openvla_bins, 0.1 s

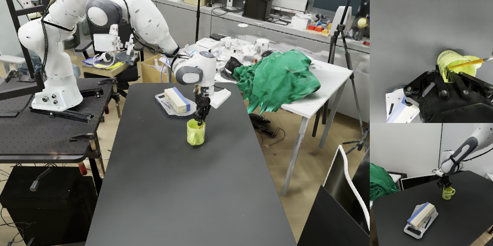R 77 -1 1381, -3 81 58, -54 47 -69, 18. Camera 876, 0 -82 -58

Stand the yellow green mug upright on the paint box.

128 128 128 128 128 128 0
